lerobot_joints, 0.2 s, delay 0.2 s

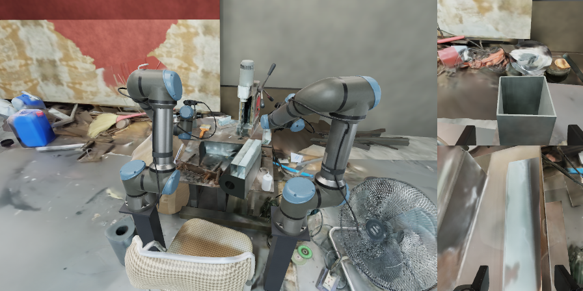R joints -71 -98 -122 -20 97 25, 586 -272 229, 47 26 -84, -1 -95 -30, 64. L joints -91 -110 -127 25 99 -5, 633 255 249, 86 12 -50, 14 -99 0, 84. Camera -676 -146 906, 82 14 -55, 17 -99 0
{"right_j1.pos": -70.5, "right_j2.pos": -97.5, "right_j3.pos": -121.6, "right_j4.pos": -19.7, "right_j5.pos": 96.6, "right_j6.pos": 25.2, "right_grip.pos": 73, "left_j1.pos": -91.3, "left_j2.pos": -109.8, "left_j3.pos": -127.2, "left_j4.pos": 25.2, "left_j5.pos": 99.0, "left_j6.pos": -5.2, "left_grip.pos": 96}

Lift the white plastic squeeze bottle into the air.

{"right_j1.pos": -70.5, "right_j2.pos": -97.5, "right_j3.pos": -121.6, "right_j4.pos": -19.7, "right_j5.pos": 96.6, "right_j6.pos": 25.2, "right_grip.pos": 73, "left_j1.pos": -91.7, "left_j2.pos": -105.3, "left_j3.pos": -129.3, "left_j4.pos": 22.9, "left_j5.pos": 99.3, "left_j6.pos": -5.4, "left_grip.pos": 100}
